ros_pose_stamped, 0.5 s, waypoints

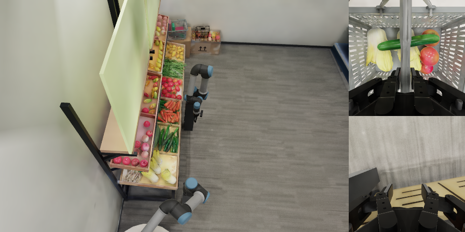R -61 -283 310, -4 7 -100, 18 98 6, 50. L 389 1280 347, 0 -1 -100, -44 90 -1, 17. Camera 146 1296 2679, 2 -56 -83, -100 -5 1
right_pose: {position: {x: -0.0609, y: -0.2826, z: 0.3099}, orientation: {x: -0.088, y: -0.995, z: -0.032, w: 0.021}}
right_gripper: {position: 0.0498}
left_pose: {position: {x: 0.3886, y: 1.2797, z: 0.3473}, orientation: {x: -0.228, y: 0.974, z: -0.004, w: 0.002}}
left_gripper: {position: 0.0173}

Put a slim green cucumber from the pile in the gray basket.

right_pose: {position: {x: -0.0608, y: -0.2824, z: 0.3097}, orientation: {x: -0.088, y: -0.995, z: -0.032, w: 0.022}}
right_gripper: {position: 0.0500}
left_pose: {position: {x: 0.3884, y: 1.2799, z: 0.3011}, orientation: {x: -0.229, y: 0.973, z: 0.000, w: 0.001}}
left_gripper: {position: 0.0003}
